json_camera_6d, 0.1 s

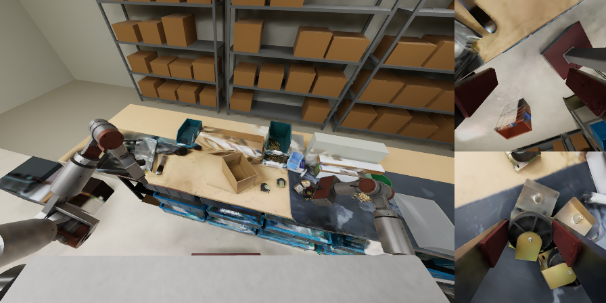R 448 229 861, -35 32 88, 59 -66 47, 49. L -415 122 735, 3 67 74, 72 49 -48, 84. Base. Camera 830, 1 -67 -74
{"right": {"position": [0.448, 0.229, 0.861], "rotation": [-0.726, -0.686, -0.043, 0.591, -0.656, 0.469], "gripper": 0.049}, "left": {"position": [-0.415, 0.122, 0.735], "rotation": [0.689, -0.552, 0.470, 0.724, 0.493, -0.483], "gripper": 0.084}, "base": [0.000, 0.000, 0.000]}

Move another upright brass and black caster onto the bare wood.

{"right": {"position": [0.446, 0.219, 0.851], "rotation": [-0.710, -0.704, -0.002, 0.623, -0.631, 0.463], "gripper": 0.007}, "left": {"position": [-0.415, 0.121, 0.736], "rotation": [0.688, -0.552, 0.470, 0.724, 0.493, -0.482], "gripper": 0.084}, "base": [0.000, 0.000, 0.000]}
